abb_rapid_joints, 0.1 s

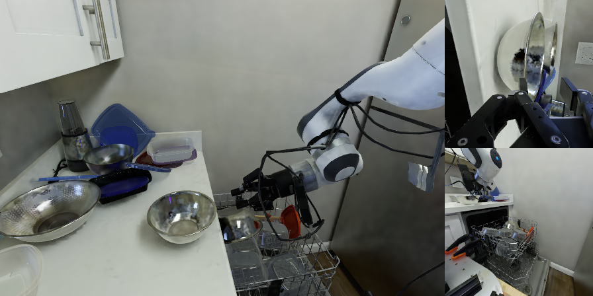R joints 42 -4 -23 -150 105 124 -56, 415 327 118, 18 92 -35, 7 34 94, 44. Camera -93 526 531, 87 -26 -42, -28 -96 1
MoveAbsJ [42.0,-3.8,-22.7,-150.1,105.0,124.0,-56.2], vmax, fine, tool0;
g_MoveTo 44.2;

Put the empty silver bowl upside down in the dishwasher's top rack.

MoveAbsJ [42.8,8.4,-21.9,-144.6,113.5,114.9,-62.5], vmax, fine, tool0;
